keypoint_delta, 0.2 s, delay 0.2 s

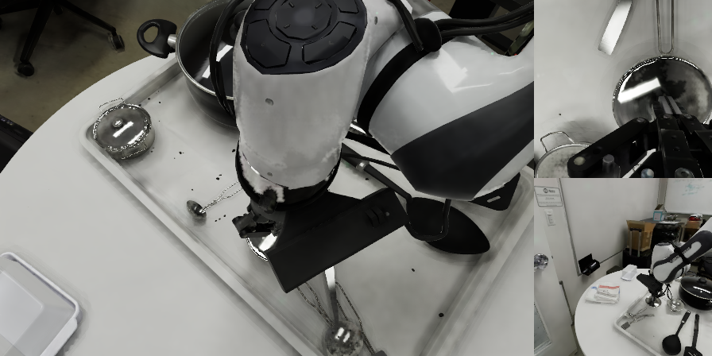R 12 477 167, -2 100 -1, -88 -2 -47, 2. Camera 536, -1 89 46, 100 1 0

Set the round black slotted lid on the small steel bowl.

R527465589501500501508501505
